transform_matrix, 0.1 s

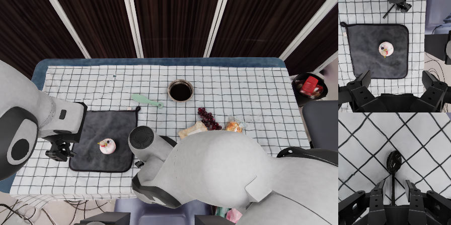R 323 55 27, 0 1 -100, -74 67 1, 34. L 325 252 309, -2 0 -100, -100 1 2, 85. Camera 191 -25 842, 39 1 -92, 3 -100 1
right matrix: -0.669 -0.744 -0.002 0.323 -0.744 0.669 0.014 0.055 -0.009 0.010 -1.000 0.027; gripper: 0.034
left matrix: -0.008 -1.000 -0.016 0.325 -1.000 0.008 0.002 0.252 -0.002 0.016 -1.000 0.309; gripper: 0.085

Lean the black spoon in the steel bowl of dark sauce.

right matrix: -0.677 -0.736 0.000 0.331 -0.736 0.677 0.006 0.060 -0.004 0.004 -1.000 0.007
